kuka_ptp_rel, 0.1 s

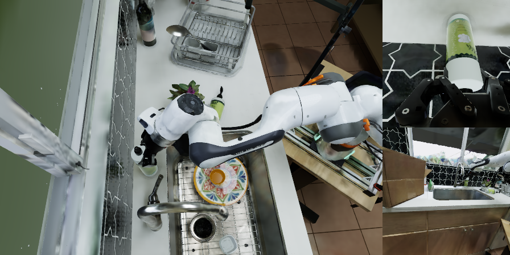R joints -32 45 -14 -59 15 134 -3, 675 -575 398, 40 -34 -85, 68 73 3, 55. Camera 796 -246 1219, -35 -29 -89, -64 77 0

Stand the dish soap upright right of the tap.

PTP_REL {A1 0.02, A2 0.02, A3 0.03, A4 0.00, A5 -0.02, A6 0.07, A7 0.02}
GRIP(35.3)
